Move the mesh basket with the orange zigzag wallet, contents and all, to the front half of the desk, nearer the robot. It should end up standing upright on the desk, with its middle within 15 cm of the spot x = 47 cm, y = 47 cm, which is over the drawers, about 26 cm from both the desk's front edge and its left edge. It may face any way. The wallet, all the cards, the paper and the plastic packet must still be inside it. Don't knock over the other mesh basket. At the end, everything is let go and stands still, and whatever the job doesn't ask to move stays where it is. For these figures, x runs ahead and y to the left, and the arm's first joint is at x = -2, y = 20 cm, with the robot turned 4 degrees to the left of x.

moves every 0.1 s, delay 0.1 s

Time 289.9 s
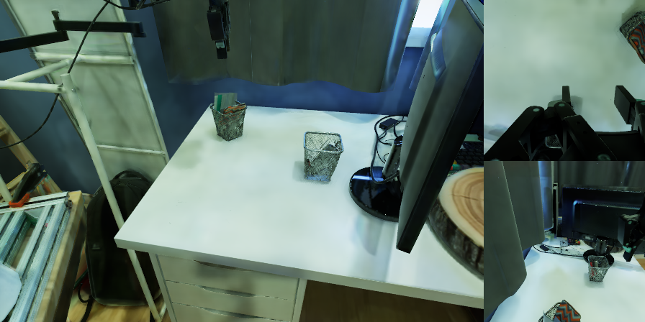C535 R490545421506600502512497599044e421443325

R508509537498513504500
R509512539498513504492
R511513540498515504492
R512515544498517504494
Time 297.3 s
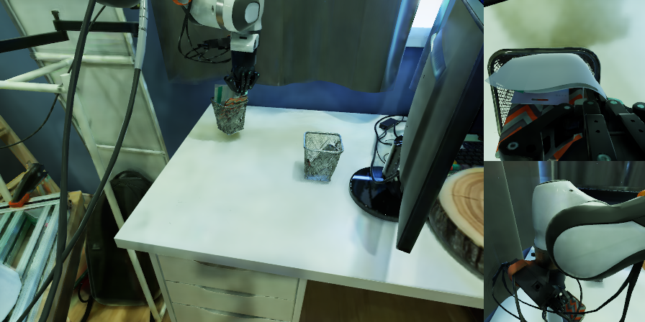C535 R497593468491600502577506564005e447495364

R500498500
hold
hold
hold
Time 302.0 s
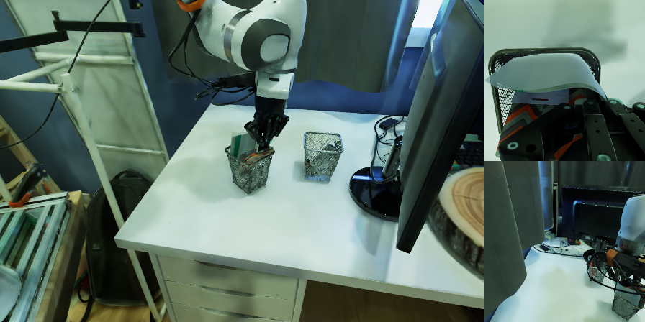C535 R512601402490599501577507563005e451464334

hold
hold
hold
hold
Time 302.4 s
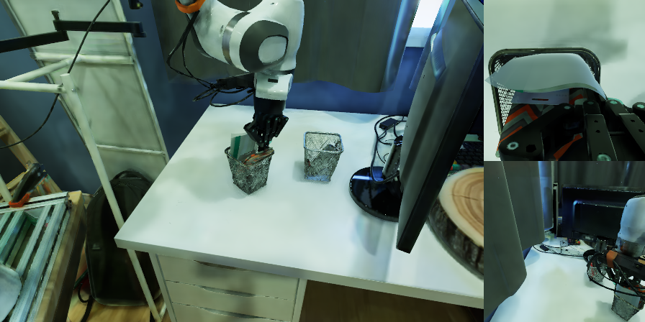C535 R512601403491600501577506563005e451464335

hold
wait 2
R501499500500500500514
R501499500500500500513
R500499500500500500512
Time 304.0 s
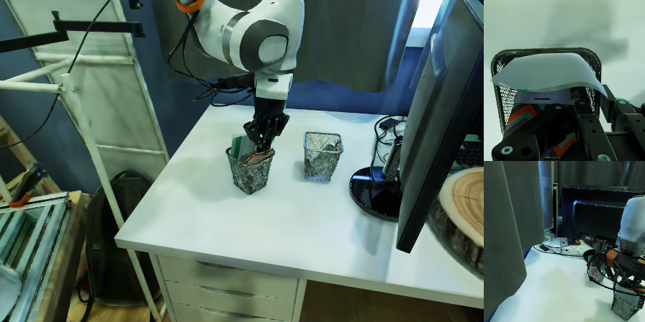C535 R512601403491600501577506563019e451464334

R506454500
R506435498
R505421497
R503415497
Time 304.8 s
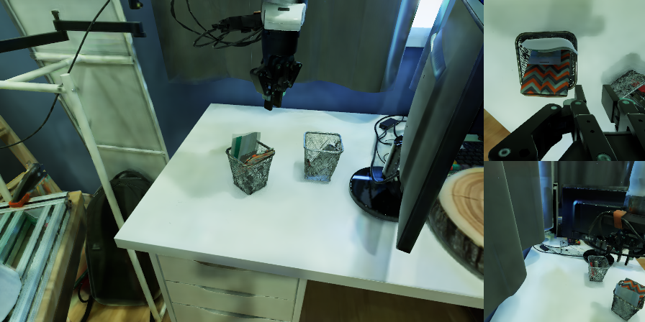C535 R517570403494600501577504563024e440453329

R496507499500500504500
R496507500501500503500
R497506501
R499504501
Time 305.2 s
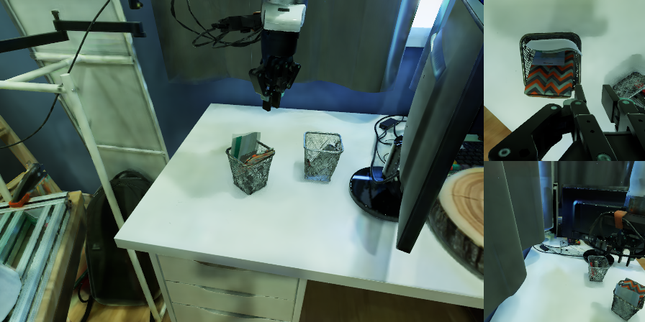C535 R516570402492600501577506563024e441453329

hold
hold
R501498502
R501498502
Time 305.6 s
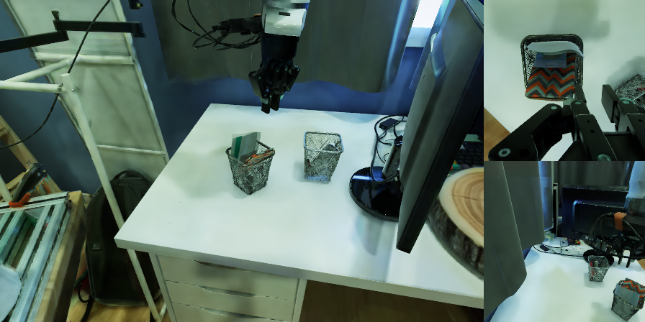C535 R515571402490600502577506564024e441454329

R501498501
R501498501
hold
hold
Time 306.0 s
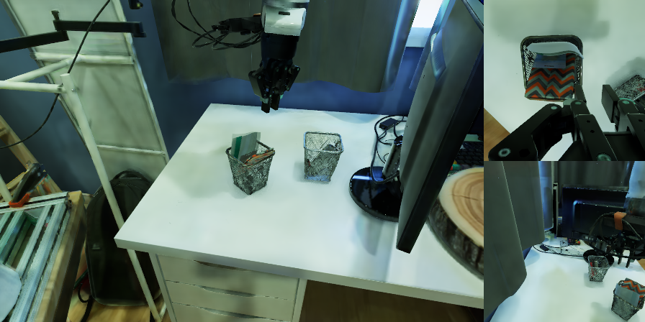C535 R515571403490600502577506564024e441454329

hold
hold
hold
hold
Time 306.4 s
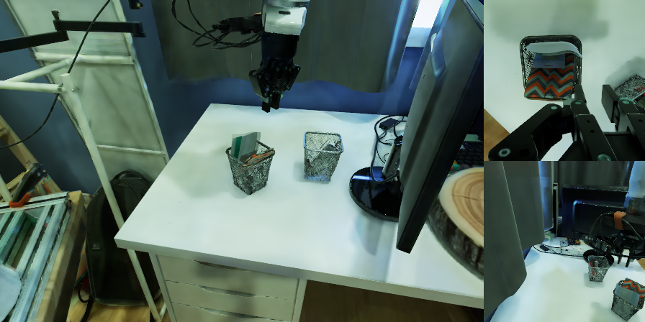C535 R516571403491600502577506564024e441454329

hold
hold
hold
hold
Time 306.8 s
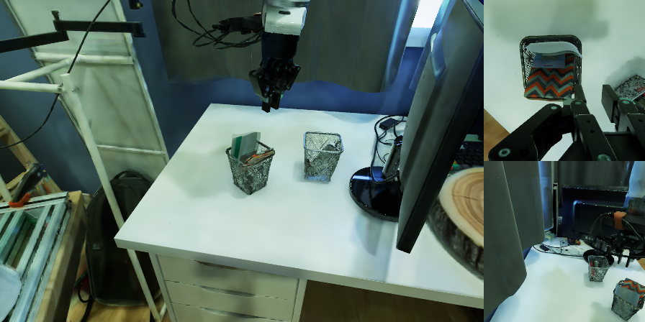C535 R516571403491600502577506564024e441454329

done
